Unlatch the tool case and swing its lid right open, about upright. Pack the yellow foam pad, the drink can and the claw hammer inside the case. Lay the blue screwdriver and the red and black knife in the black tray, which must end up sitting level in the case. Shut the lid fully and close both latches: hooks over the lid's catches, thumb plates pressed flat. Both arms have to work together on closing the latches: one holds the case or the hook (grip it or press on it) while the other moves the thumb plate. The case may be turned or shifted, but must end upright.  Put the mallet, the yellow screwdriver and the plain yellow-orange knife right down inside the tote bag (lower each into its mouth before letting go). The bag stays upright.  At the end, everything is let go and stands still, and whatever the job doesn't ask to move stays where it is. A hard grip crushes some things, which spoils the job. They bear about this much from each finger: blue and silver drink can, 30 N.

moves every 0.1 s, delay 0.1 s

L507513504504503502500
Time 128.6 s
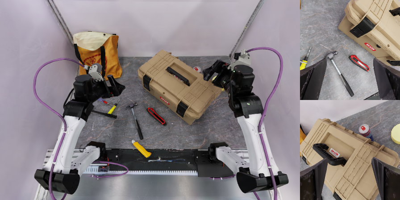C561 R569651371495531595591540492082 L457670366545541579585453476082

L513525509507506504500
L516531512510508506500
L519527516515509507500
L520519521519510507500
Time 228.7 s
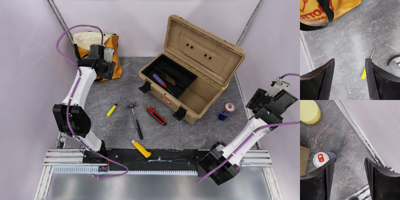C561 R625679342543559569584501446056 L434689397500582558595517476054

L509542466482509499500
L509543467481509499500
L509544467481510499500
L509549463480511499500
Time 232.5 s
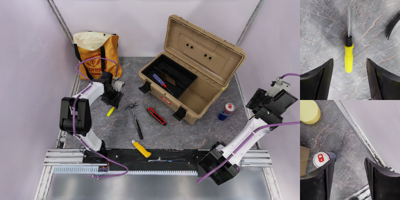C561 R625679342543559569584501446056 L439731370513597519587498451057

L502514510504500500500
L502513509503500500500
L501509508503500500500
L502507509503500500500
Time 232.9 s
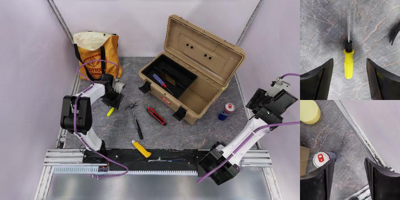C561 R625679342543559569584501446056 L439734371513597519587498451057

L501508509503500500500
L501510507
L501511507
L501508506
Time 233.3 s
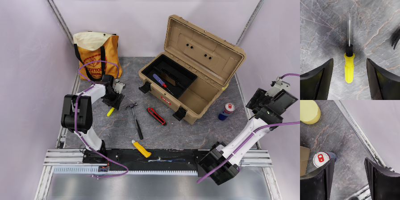C561 R625679342543559569584501446056 L439737371513597519587498451057

L501504508503500500500
L501502507503500500500
L501501507
L501501506
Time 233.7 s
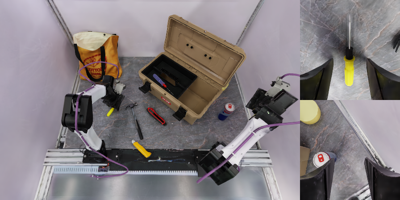C561 R625679342543559569584501446056 L439738371513597520587498451057

L501501506
L501501505
L501501503
L501500502
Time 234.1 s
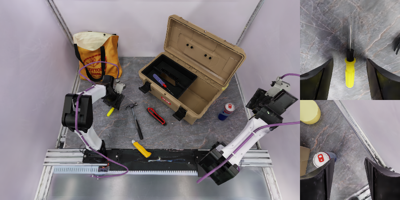C561 R625679342543559569584501446056 L439738373513597521587499451057

hold
hold
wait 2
L499500500500499501492
L499500500500499501492
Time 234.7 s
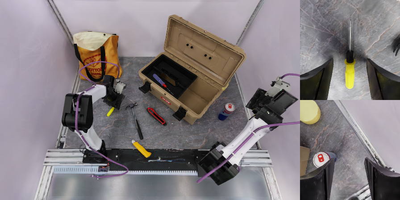C561 R625679342543559569584501446056 L439738373513597522587499451056

L499500500500499501484
L499500500500499501484
L499500500500499500484
L499500500500499500484
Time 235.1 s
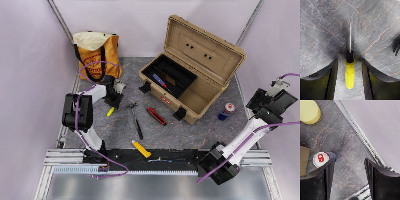C561 R625679342543559569584501446056 L439738373513597522587499451036

L499500500500499500484
L499500500500499500484
L499500500500499500486
L500500500500500500488
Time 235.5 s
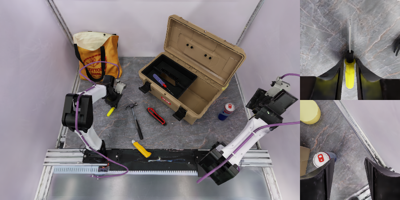C561 R625679342543559569584501446056 L439738373513597522587499451018

L500500500500500500492
L500500500500500500493
L500482501502499499493
L500463502505497498490
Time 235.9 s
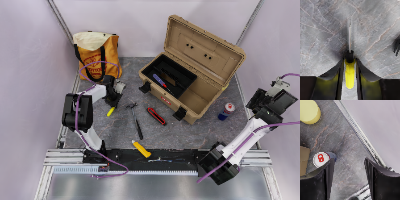C561 R625679342543559569584501446056 L439738373513597522587499451018

L499443511511494496490
L498424522519491494490
L497416536525489493490
L494420541525488492490
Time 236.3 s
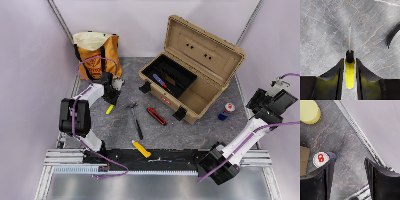C561 R625679342543559569584501446056 L439727375514594531590501455018

L492426544523487491490
L492430546523487491490
L492429548524488491490
L493426551526488491490
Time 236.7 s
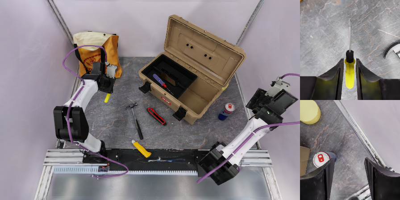C561 R625679342543559569584501446056 L437709388514585551595504468018

L495440541521492493490
L493439544522491493490
L491440546522490493490
L488433554524489492490
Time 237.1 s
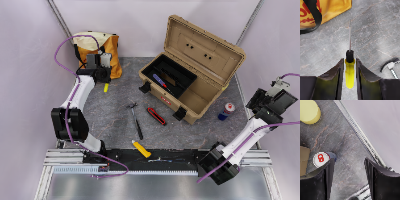C561 R625679342543559569584501446056 L436695398513575565597502478018

L490444545521491494490
L488443546522490494490
L487442547522489495490
L483433556525487494490
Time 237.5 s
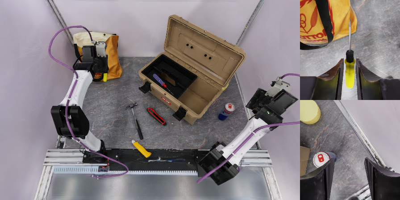C561 R625679342543559569584501446056 L434684410511564576599499486018

L485441546522490496490
L482439546522489495490
L480438547522489495490
L476432558525487494490
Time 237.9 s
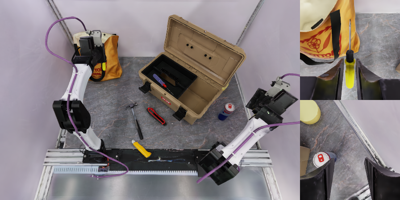C561 R625679342543559569584501446056 L431673423506552585600496495018

L479444544521489496490
L477445543521489496490
L477450539519490496490
L474446545521489496490
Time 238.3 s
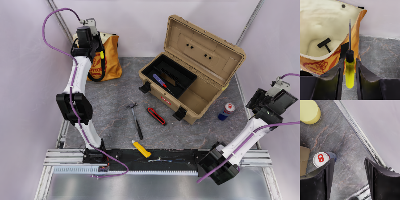C561 R625679342543559569584501446056 L427663437499540592600492504018

L471451544521489496490
L470459540519490497490
L472464535518491497490
L474466529517492498490
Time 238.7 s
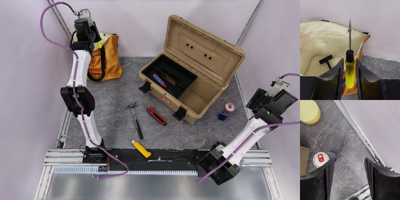C561 R625679342543559569584501446056 L421658451493529595598487512018

L477466524516493498490
L483466515514495499490
L485466512514496499490
L485469509513496500490
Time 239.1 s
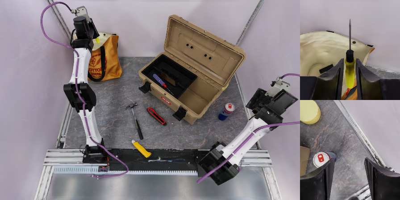C561 R625679342543559569584501446056 L416658458488524596597484516018

L485469510513496500490
L485471510512496500490
L485472510512496500490
L485472509512496500490
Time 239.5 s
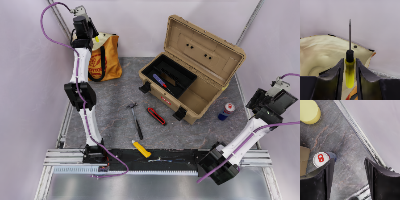C561 R625679342543559569584501446056 L414658461486521597597482518018

L486471508512496500490
L487471507511497500490
L488469504511497501490
L490469502510498501490
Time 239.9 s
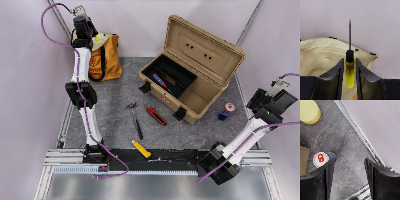C561 R625679342543559569584501446056 L413658464485519597596481519018

L491471500509498501490
L492471500509498501490
L492472500509498501490
L492473500509498501490
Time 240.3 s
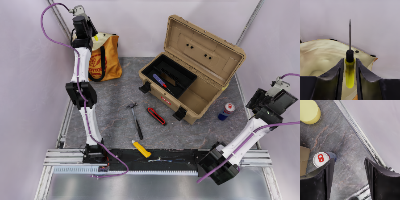C561 R625679342543559569584501446056 L412657464484518597596481519018

L493475500508498501490
L495479499507499501490
L497487499504500501490
L500495499
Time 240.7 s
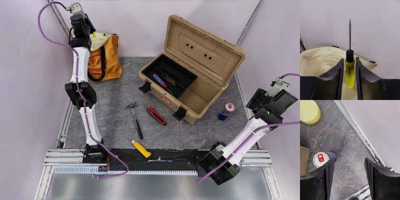C561 R625679342543559569584501446056 L410651464482511598596480520018

hold
L502500499
L501500499
L501500499
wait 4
